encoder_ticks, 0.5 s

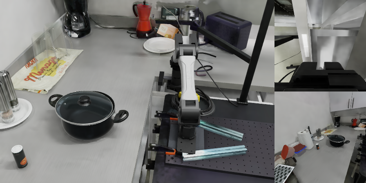R joints -82 148 97 -31 1 -82, 20 -475 -66, 0 -14 -99, 1 -99 14, 0. Camera 57 845 884, 14 -80 -58, -99 -17 0
1116,3727,3148,1698,2063,1111,0

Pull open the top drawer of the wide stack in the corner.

1116,3713,3121,1577,2024,1113,0
